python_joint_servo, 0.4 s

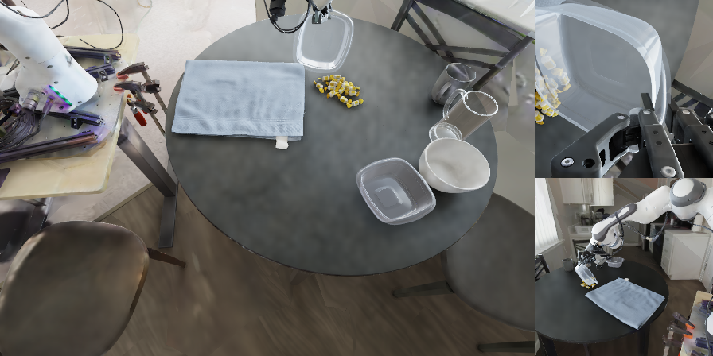R joints -28 45 38 -95 12 161 8, 801 95 211, 47 43 -77, 24 78 58, 16. Camera 559 -665 659, 4 45 -89, 100 -8 1
arm.servo_j([-0.485, 0.782, 0.655, -1.652, 0.204, 2.810, 0.140])
arm.gripper.move(0.016)

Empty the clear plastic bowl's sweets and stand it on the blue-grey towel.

arm.servo_j([-0.068, 0.516, 0.226, -1.903, -0.085, 2.815, 0.518])
arm.gripper.move(0.000)
